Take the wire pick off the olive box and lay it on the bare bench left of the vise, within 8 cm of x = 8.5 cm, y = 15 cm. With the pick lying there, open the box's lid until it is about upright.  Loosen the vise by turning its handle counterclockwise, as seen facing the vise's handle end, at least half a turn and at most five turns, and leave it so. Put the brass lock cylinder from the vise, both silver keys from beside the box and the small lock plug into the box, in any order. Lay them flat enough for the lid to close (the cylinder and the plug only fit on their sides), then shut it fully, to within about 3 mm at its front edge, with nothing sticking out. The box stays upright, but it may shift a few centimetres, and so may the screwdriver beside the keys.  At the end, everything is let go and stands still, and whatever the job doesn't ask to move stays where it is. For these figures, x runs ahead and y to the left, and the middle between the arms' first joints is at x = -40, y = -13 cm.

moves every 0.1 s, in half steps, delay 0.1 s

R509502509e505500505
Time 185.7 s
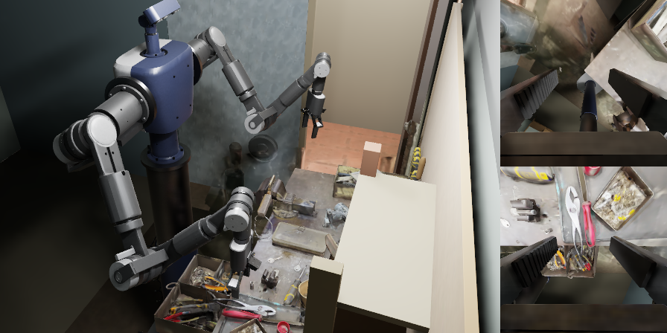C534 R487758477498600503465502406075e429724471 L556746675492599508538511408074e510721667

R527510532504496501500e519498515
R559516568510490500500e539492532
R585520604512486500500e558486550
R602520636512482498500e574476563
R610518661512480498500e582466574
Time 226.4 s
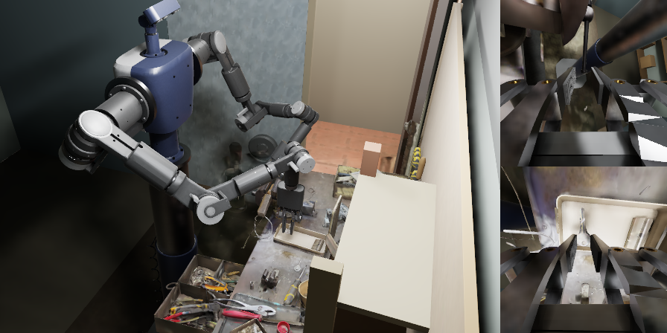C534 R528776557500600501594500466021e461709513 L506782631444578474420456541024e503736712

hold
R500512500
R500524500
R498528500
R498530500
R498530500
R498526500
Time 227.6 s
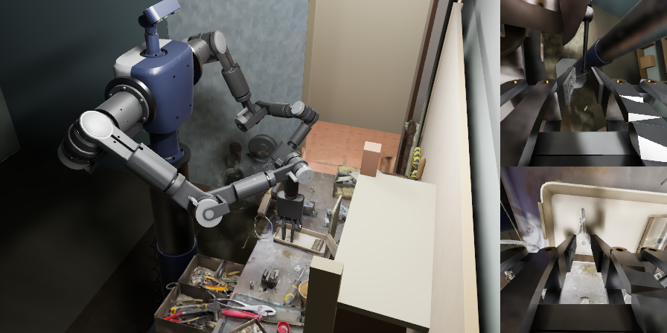C534 R528786557501600501594500466023e459711514 L506782631444578474420456541024e503736712

hold
hold
hold
R500488500
R500476500
R502472500
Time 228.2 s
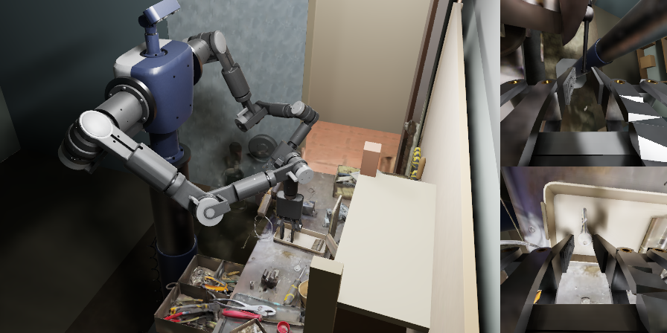C534 R527786557500600501594500467030e460711513 L506782631444578474420456541024e503736712

R502470500500500500517
R502470500500500500517
R502470500500500498512
R502472500
R502484500
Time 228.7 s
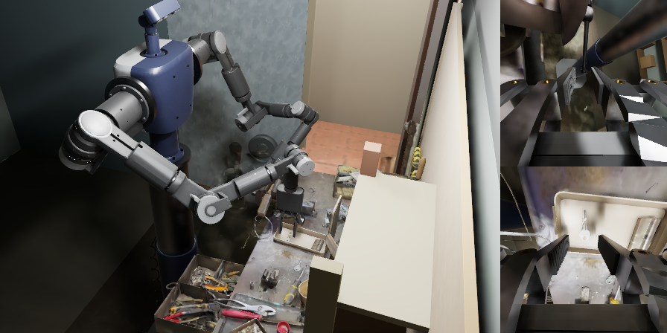C534 R527779557500600501594500467045e461708512 L506782631444578474420456541024e503736712

R502494500e505490495
Re505492495
hold
hold
hold
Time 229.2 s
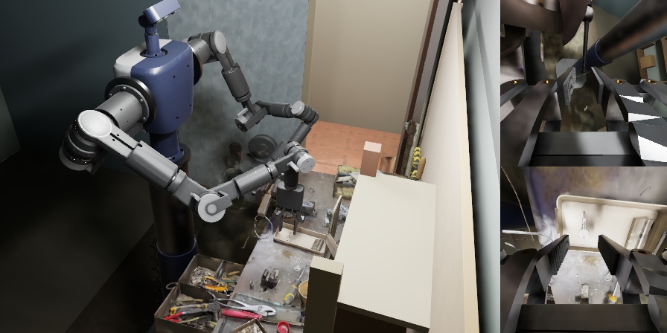C534 R528776557501600501594500467045e462707511 L506782631444578474420456541024e503736712

R518502449498502502500e507480469
R555500346498504502500e512448409
R564492310498508498500e510438393
R536490381498508498500e502464437
R511494464
hold
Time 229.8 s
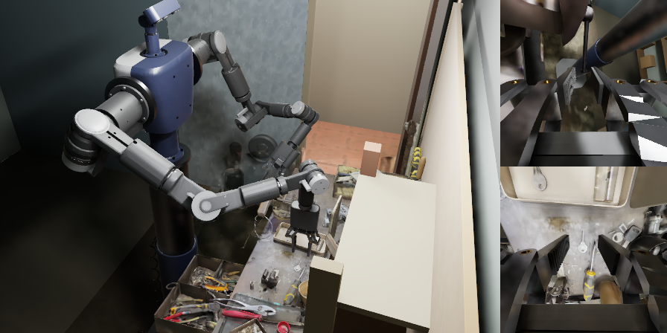C534 R537776530501600500593500464045e464698496 L506782631444578474420456541024e503736712

hold
hold
R500512502500500500495
R501524504500502500495
R499528506500502500494
R497530507500502500494
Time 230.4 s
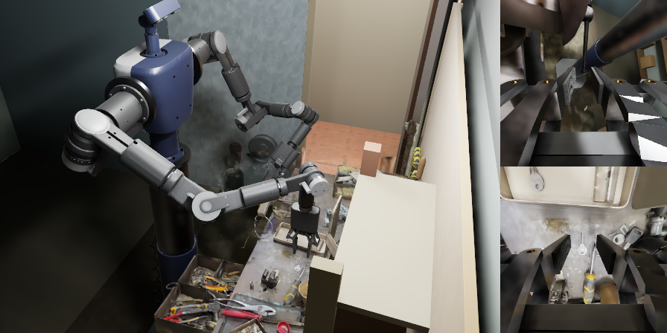C534 R538778531501600501593499463040e464699497 L506782631444578474420456541024e503736712

R499530506500502500494
R499522504500502502494
R498522502500502502494
R500526500500500500494
R498522500500500500494
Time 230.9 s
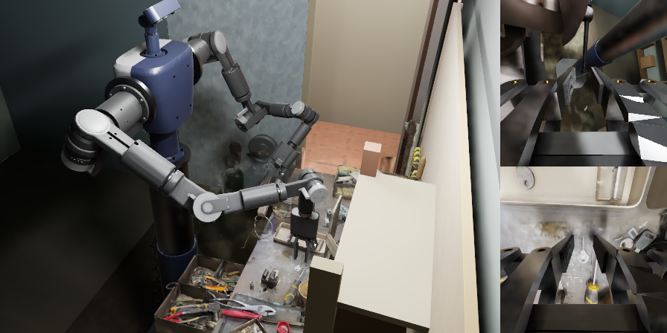C534 R538785532501600501592500461028e463701499 L506782631444578474420456541024e503736712

R498516500500500500494
R498508500500500500494
R498502500500500500494
R500502500500500500494
R500502500500500500494
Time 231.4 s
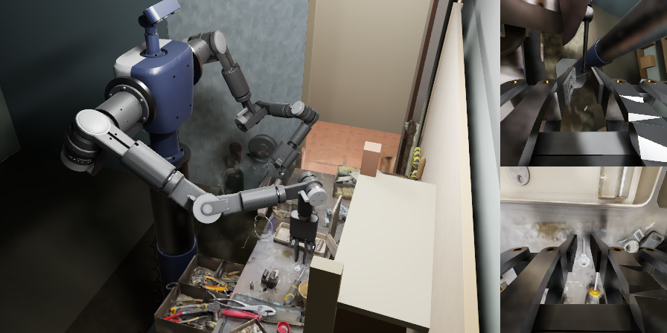C534 R538787532501600501592500462019e463702499 L506782631444578474420456541024e503736712

R494508499500500502494
R496500499500500502495
R498502500500500500495
R498502500500500500495
R498500500500500500495
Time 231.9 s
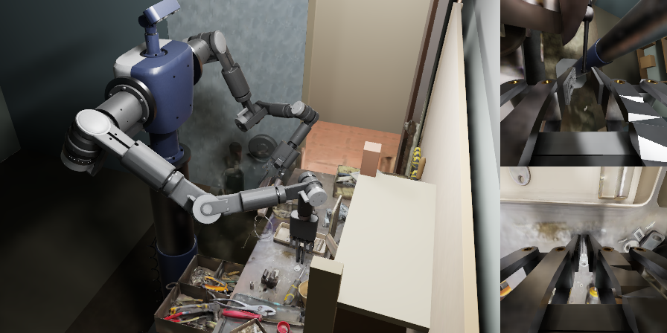C534 R537787532501600501592500462009e463702499 L506782631444578474420456541024e503736712

R500500500500500500495
R500502500500500500495
R500502500500500500495
R500488500500500500507
R500476500
R502472498
R502470500
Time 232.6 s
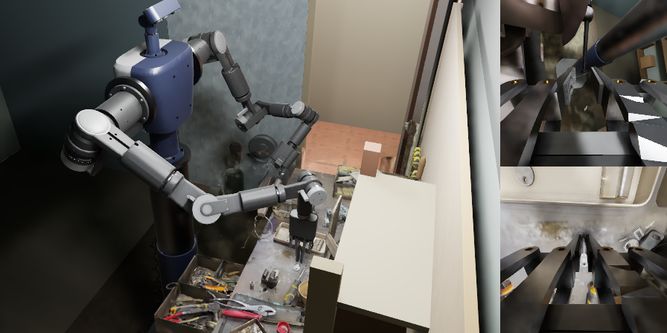C534 R537785532500600501592500462008e463701498 L506782631444578474420456541024e503736712

R502470500
R502470500
R502470498
R502472498
R502482500
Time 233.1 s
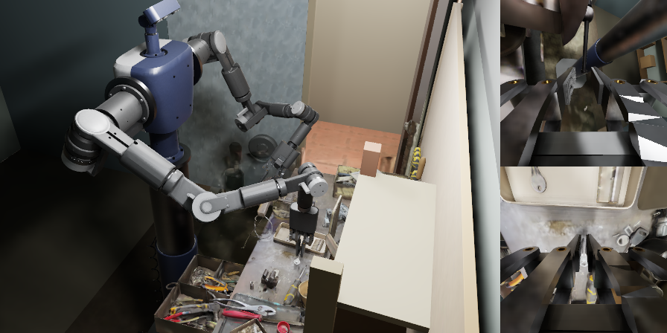C534 R537778532500600501592500462008e463699497 L506782631444578474420456541024e503736712

R502494500
hold
hold
R499498508500494500500e502496502
R500496528500480500500e507490505
R500494551502460498500e511480508
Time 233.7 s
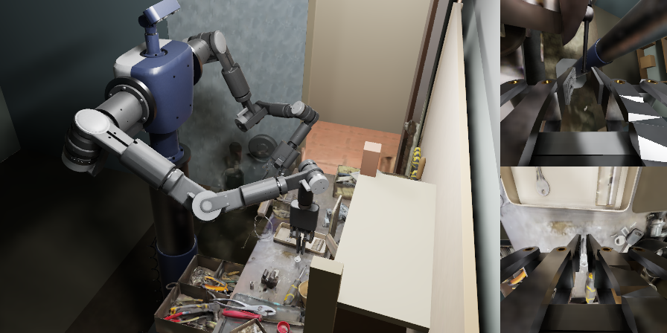C534 R537776533500600501594500465008e464697497 L506782631444578474420456541024e503736712

R495492572501444496500e514472510
R487494577499436496500e518464513
R484496577498430498500e521456517
R478496570498428498500e521452519
R475500559496432499500e519454515
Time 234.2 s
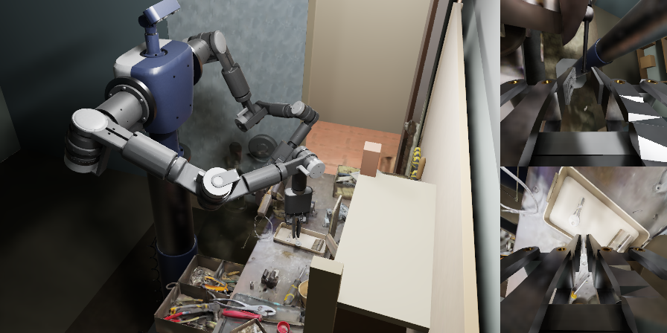C534 R533775553501600504598498521008e468690500 L506782631444578474420456541024e503736712

R476504542496438499500e517456516
R478502530496448501500e514460514
R484502515494462501500e510468513
R491502507496478501500e507480509
R498500502498492500500e503492504
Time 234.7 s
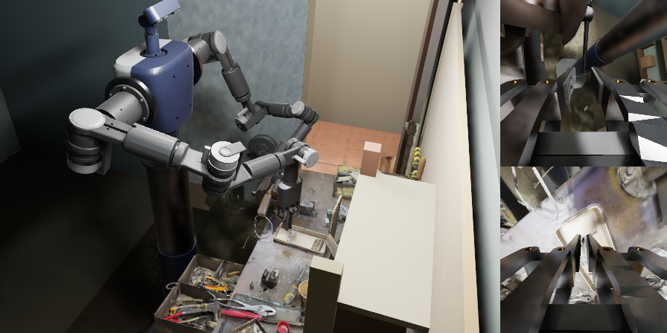C534 R527776562500600501578499563008e471680503 L506782631444578474420456541024e503736712

hold
hold
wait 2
R500512500
R498524502
R498528502
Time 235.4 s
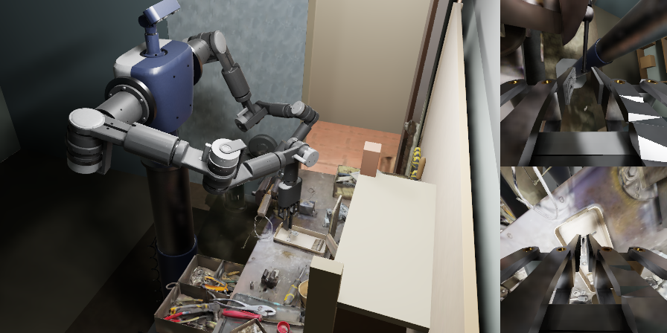C534 R528777562500600501576499565008e472680504 L506782631444578474420456541025e503736712

R498530502
R498530502
R498526502
R498522500
R498522500
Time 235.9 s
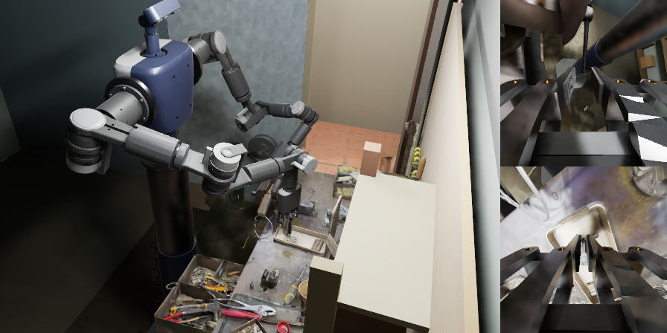C534 R528784563500600501576499565008e471683506 L506782631444578474420456541025e503736712

R498514500500500500514
R498504500500500500512
R500500500500500500509
hold
hold
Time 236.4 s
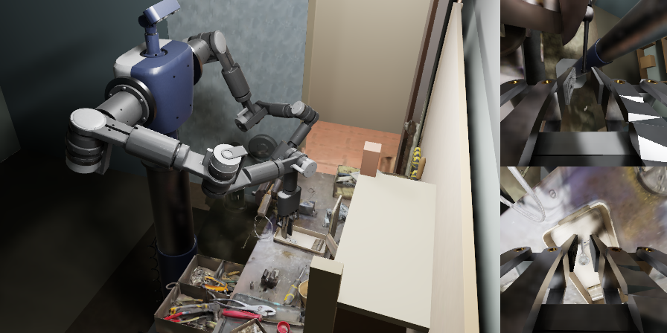C534 R527786563500600501576499565018e471685506 L506782631444578474420456541025e503736712

hold
R500488500
R500476500
R500474500e499498492
R502472500500500500528e499498492
R500472502502502500528
R502470500502502500520
R502470498
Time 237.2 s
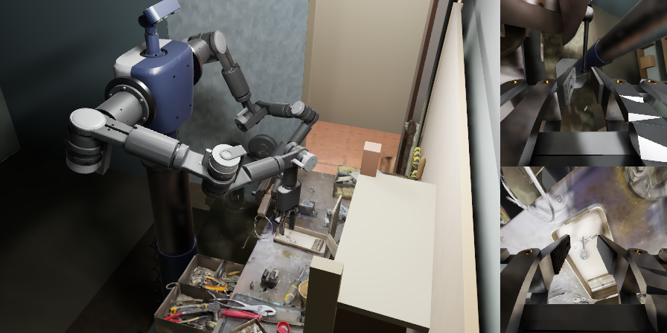C534 R527780563500600501576500565043e471683505 L506782631444578474420456541025e503736712

R502482500
R502494500
hold
hold
R505496493497498496500e501494496
R517490477497492490500e501480480
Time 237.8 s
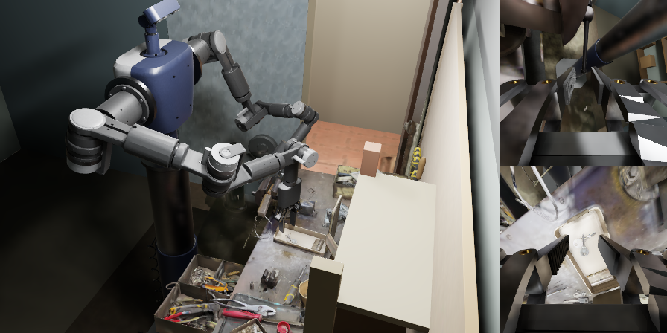C534 R527777562500600501576499565045e471680503 L506782631444578474420456541025e503736712

R529478453493484483500e499460456
R535470424488476477500e496442434
R526464405486470474500e487424417
R507464388484468476500e478408406
R479468376483468482500e467396402
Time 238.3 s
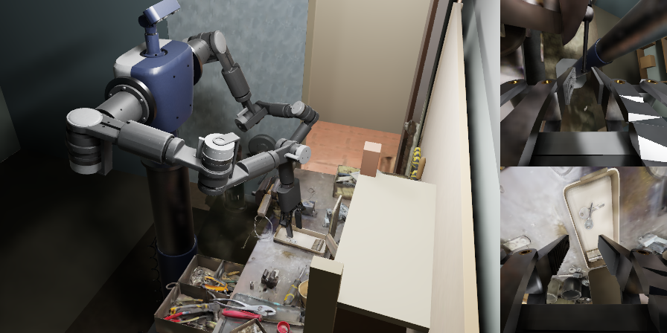C534 R533770548518598496561492579045e469668489 L506782631444578474420456541025e503736712

R449476368484470490500e455390404
R421482364485472496500e441388408
R395488368490478502500e432394413
R377492381495482505500e425402422
R373494396497488509500e425416435
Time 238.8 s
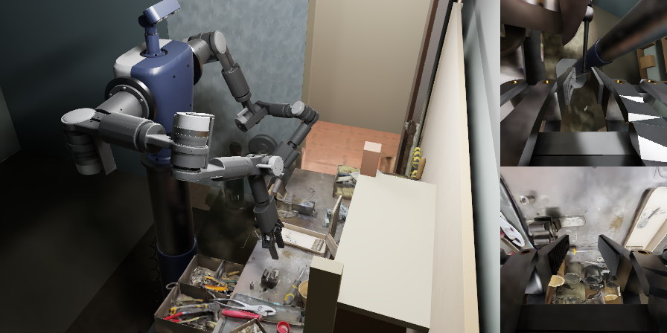C534 R514767518525596492539497592045e457642467 L506782631444578474420456541025e503736712

R382494419500494510500e434434449
R408494443501498508500e448452465
R443496468e467472481
R478498487e487488492
R495500497
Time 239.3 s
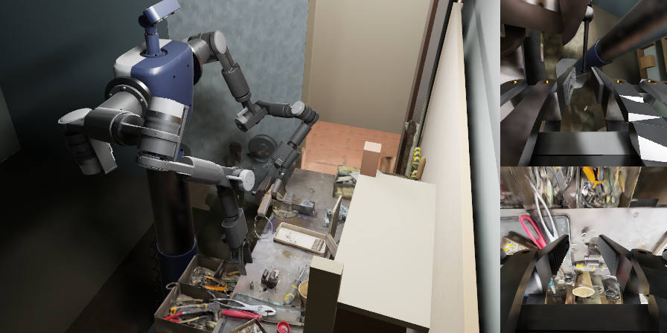C534 R491766503520598494534499594045e444629456 L506782631444578474420456541025e503736712

hold
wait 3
R504512499500500500495
R506522499500500500495
R506528501500500502490
R506530499500500502490
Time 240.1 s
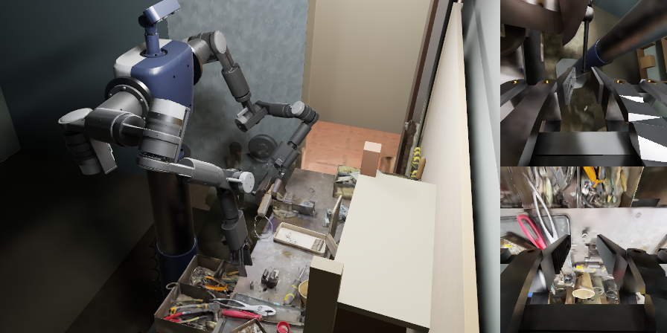C534 R492768503520598494534499594039e444630456 L506782631444578474420456541025e503736712

R504526499500500500493
R504526499
R506528501
R506530501e518512513
R506528501e516512514
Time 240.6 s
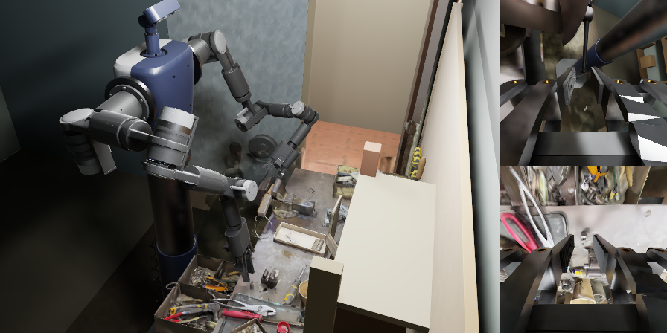C534 R494775503520598494534499594030e447635457 L506782631444578474420456541025e503736712

R504524497
R504526499
R504528499
R502524500
R502518498
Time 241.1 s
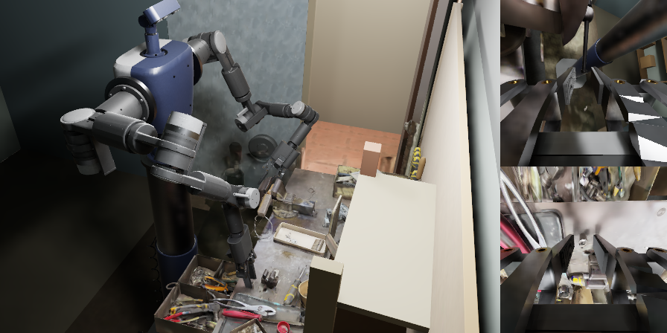C534 R495782503520598494534499594030e450639459 L506782631444578474420456541025e503736712

R502514498
R500508500500500500495
R500504500500500500495
R500502500500500500490
R500500500500500500490
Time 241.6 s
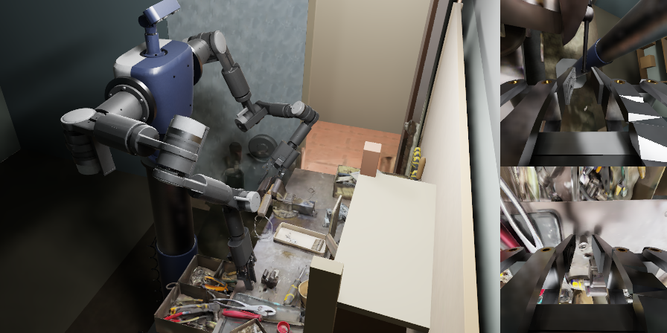C534 R495784503520598494534499594024e451641459 L506782631444578474420456541025e503736712

R500500500500500500490
R500500500500500500491
R500500500500500500493
R500500500500500500493
R500500500500500500495
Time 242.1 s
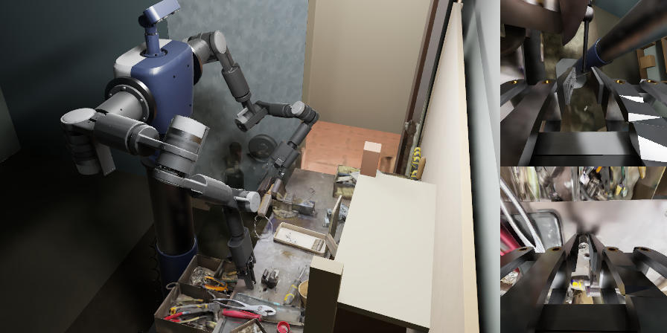C534 R495784503520598494534499594014e451641459 L506782631444578474420456541025e503736712

R500500500500500500495
R498488500500500500505
R496476503
R498470502
R498470500
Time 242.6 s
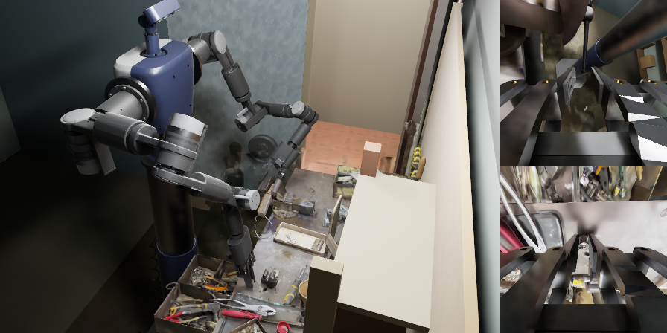C534 R495782503520598494534499594014e451639459 L506782631444578474420456541025e503736712

R498470500
R496470503e493468505
R496470501e493468505
R498472498
R500484500
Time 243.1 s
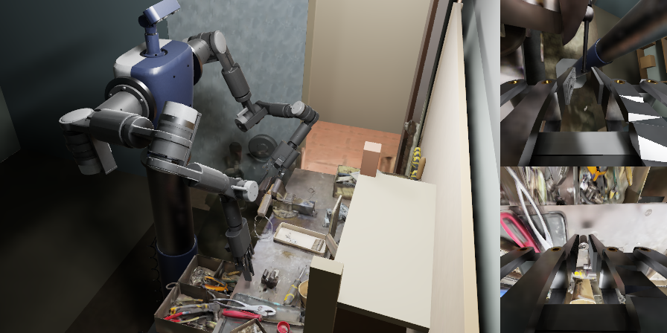C534 R494774503520598494535499594014e449633459 L506782631444578474420456541025e503736712

R500494502
hold
hold
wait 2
R506504513504504499500e502508498
R519512556518518499500e507532495
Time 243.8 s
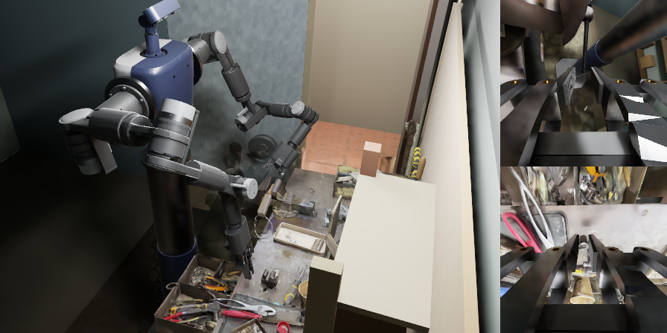C534 R494773504520598494535499594014e448633459 L506782631444578474420456541025e503736712

R535518610536538500500e511564490
R552516652553558504500e512594486
R569508672564574508500e508616487
R585496669573586515500e502632490
R598484651576592521500e493640491
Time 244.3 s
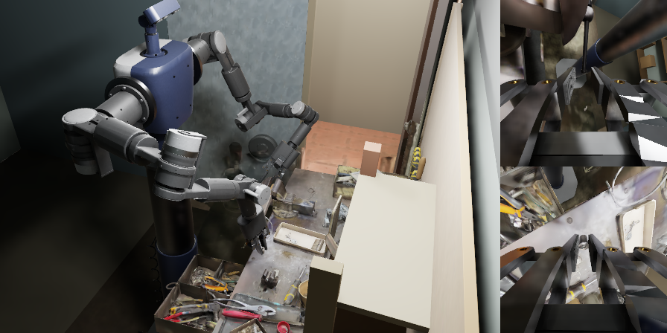C534 R507774537521594526575467558014e450652457 L506782631444578474420456541025e503736712

R606476613575596529500e483640496
R608476574574594533500e474630500
R606482530568586532500e468616503
R591492498555574530500e466596503
R568500483542556524500e472572504
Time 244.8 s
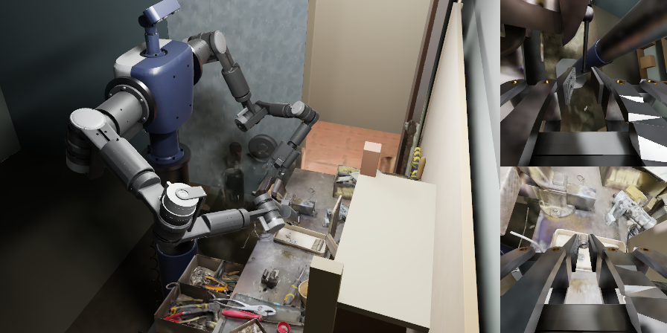C534 R535767559536572559591484463014e446682456 L506782631444578474420456541025e503736712

R538502486526532514500e482542503
R513504490509514507500e492518501
R502504498
hold
hold
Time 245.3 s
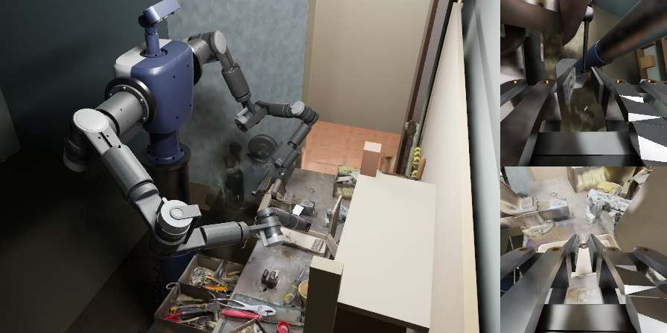C534 R543767556543567561582500442014e442691457 L506782631444578474420456541025e503736712

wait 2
R500512500
R500524500
R498530502
R500530502
R498522502
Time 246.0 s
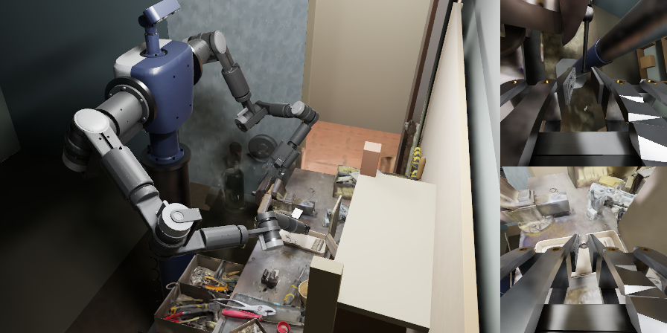C534 R542772556543567561582500443014e442694458 L506782631444578474420456541025e503736712

R498522502
R500526502
R500530502
R500530502
R498522502
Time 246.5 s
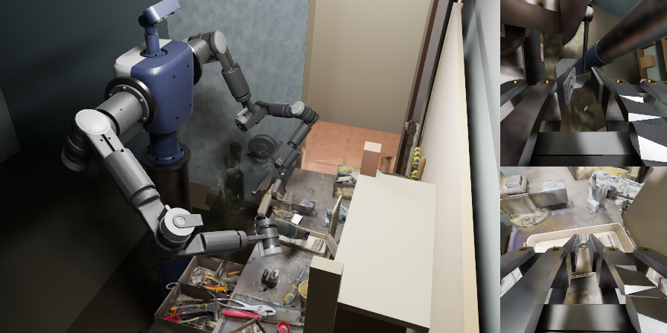C534 R543778556543567561582500443014e441698460 L506782631444578474420456541025e503736712

R498520502
R500522502
R500514502500500500514
R500504500500500500513
R500500500500498500510
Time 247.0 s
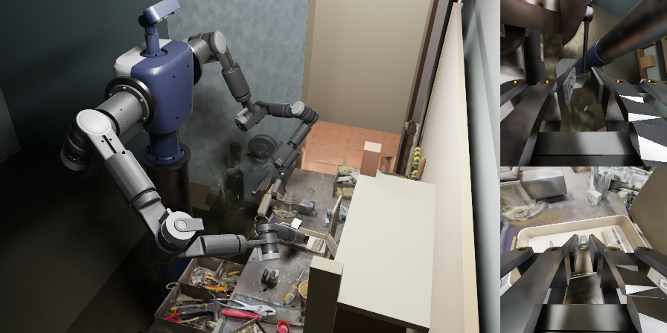C534 R542783557543567561582500443020e441702462 L506782631444578474420456541025e503736712

hold
hold
hold
hold
R500488500
R500476500
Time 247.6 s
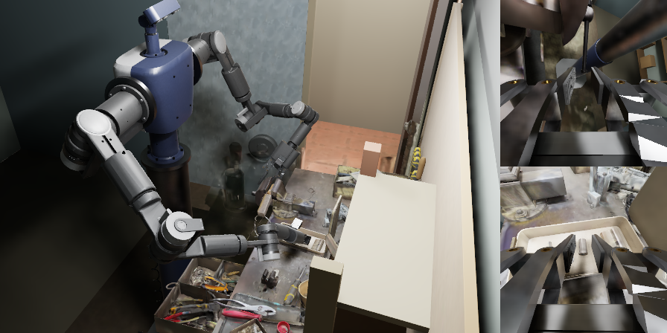C534 R543782557543567561582500443025e441701462 L506782631444578474420456541025e503736712

R500470500
R497472492500500500527
R492476485500500500527
R491478481500500500519
R491478483
